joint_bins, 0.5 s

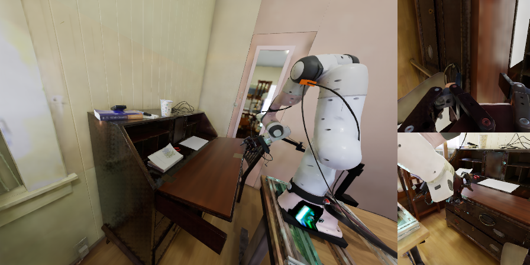R joints -18 13 -51 -148 92 127 -52, 277 -384 73, 72 1 -69, 69 -5 72, 60. Camera 348 584 438, 32 -89 -32, -91 -39 16

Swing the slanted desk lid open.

112 171 137 133 161 84 97 172
